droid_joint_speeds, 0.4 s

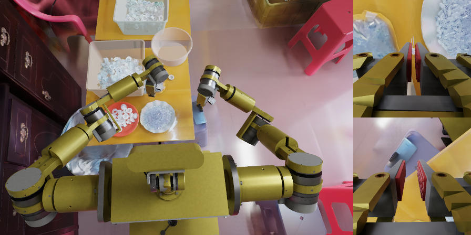R joints -54 94 -146 96 31 -117 16, 427 -182 113, 1 0 -100, -77 63 0, 16. L joints -142 -114 153 -43 -32 90 44, 520 76 75, 4 5 -100, -98 21 -3, 4. Camera -41 -17 1286, 33 -2 -94, -6 -100 0

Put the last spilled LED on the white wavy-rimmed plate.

[0.00, 0.00, 0.00, 0.00, 0.00, 0.00, 0.00, 0.78, 0.06, 0.02, 0.00, -0.10, 0.04, 0.03, -0.08, 1.00]
